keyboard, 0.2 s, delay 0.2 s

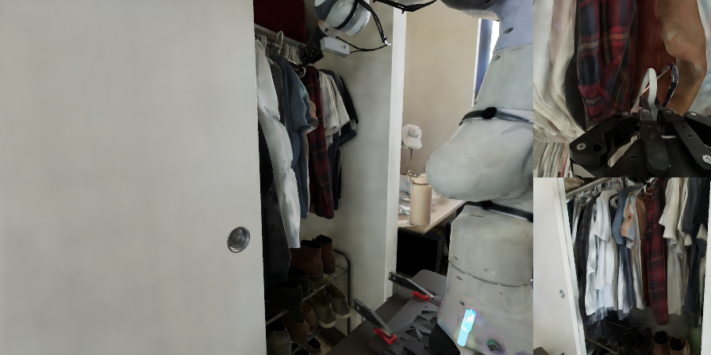R 165 -362 995, -47 49 74, -85 0 -53, 6. Camera 403, 0 12 99, 100 3 0

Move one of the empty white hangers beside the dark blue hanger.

> a5 f3 w7 x5
